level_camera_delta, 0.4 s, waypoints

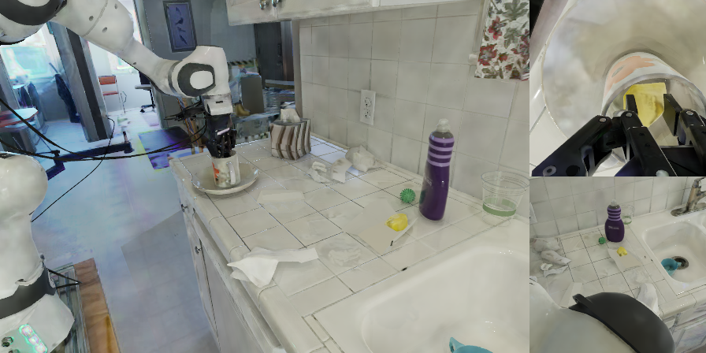R -158 380 986, 0 100 0, 48 1 88, 30. Camera 460, -3 41 91, 100 8 0

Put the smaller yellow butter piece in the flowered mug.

R499500500500500500508
